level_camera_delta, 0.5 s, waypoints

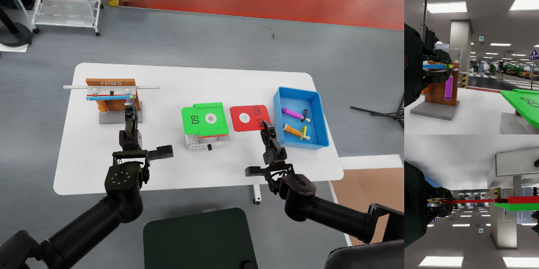R 377 734 390, -16 1 99, -1 -100 0, 8. L -135 651 389, -12 0 99, 8 100 1, 14. Camera 850, 15 91 40, 99 -16 0

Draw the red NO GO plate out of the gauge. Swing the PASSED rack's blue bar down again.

R500499500500500500492 L502511500499500509486
